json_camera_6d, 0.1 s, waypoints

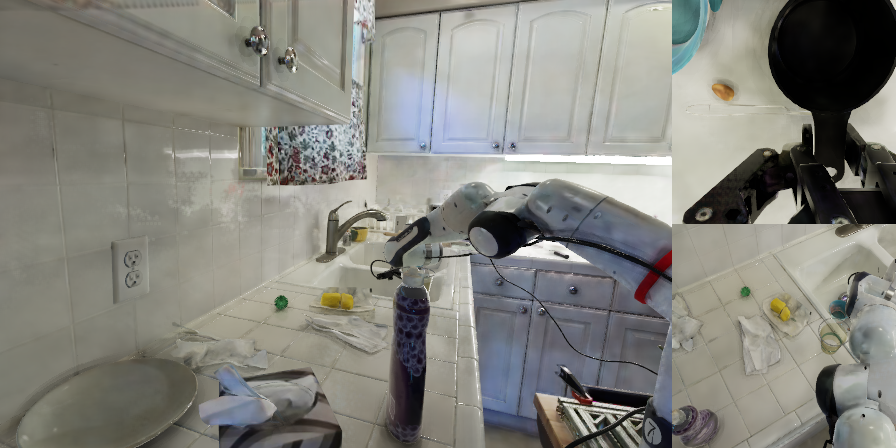R 271 341 1229, -1 99 13, 67 -9 74, 22. Camera 575, 3 -99 -16
{"arm": {"position": [0.271, 0.341, 1.229], "rotation": [-0.744, -0.090, 0.662, 0.668, -0.091, 0.738], "gripper": 0.022}}

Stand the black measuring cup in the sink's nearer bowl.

{"arm": {"position": [0.266, 0.339, 1.236], "rotation": [-0.751, -0.117, 0.650, 0.660, -0.096, 0.745], "gripper": 0.000}}
